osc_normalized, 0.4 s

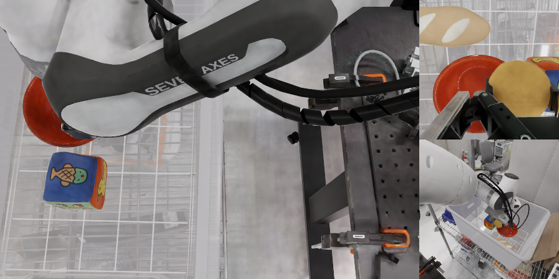R 742 -30 136, 2 8 -100, -2 100 8, 58. Camera 563 209 796, 0 -29 -96, -100 -2 0

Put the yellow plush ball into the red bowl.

[0.150, -0.096, -0.085, -0.010, -0.084, -0.002, 0.59]
